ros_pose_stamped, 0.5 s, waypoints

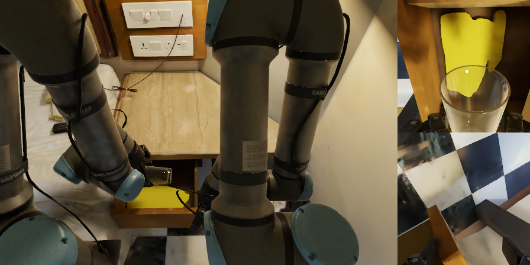R 187 -30 -68, -29 37 -88, -84 34 42, 87. L 318 125 2, -1 -31 -95, 100 -4 0, 62. Camera -131 -32 762, 64 -2 -76, -5 -100 -2
right_pose: {position: {x: 0.1866, y: -0.0299, z: -0.0683}, orientation: {x: 0.520, y: -0.819, z: -0.241, w: 0.023}}
right_gripper: {position: 0.0873}
left_pose: {position: {x: 0.3179, y: 0.1253, z: 0.0024}, orientation: {x: 0.711, y: 0.686, z: -0.112, w: 0.108}}
left_gripper: {position: 0.0625}

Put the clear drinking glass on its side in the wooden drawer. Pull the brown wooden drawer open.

right_pose: {position: {x: 0.1866, y: -0.0299, z: -0.0682}, orientation: {x: 0.520, y: -0.819, z: -0.240, w: 0.024}}
right_gripper: {position: 0.0871}
left_pose: {position: {x: 0.3157, y: 0.0926, z: -0.0983}, orientation: {x: 0.711, y: 0.686, z: -0.112, w: 0.106}}
left_gripper: {position: 0.0225}
